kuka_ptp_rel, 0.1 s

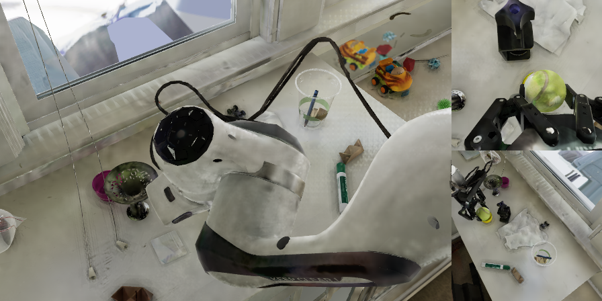R joints 12 -16 17 -144 -26 134 -93, 442 165 60, 30 -28 -91, -64 -77 3, 63. Camera -6 360 744, 62 -26 -74, -39 -92 0

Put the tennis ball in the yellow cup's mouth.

PTP_REL {A1 -0.02, A2 0.02, A3 0.00, A4 -0.01, A5 -0.02, A6 0.10, A7 -0.05}
GRIP(23.0)
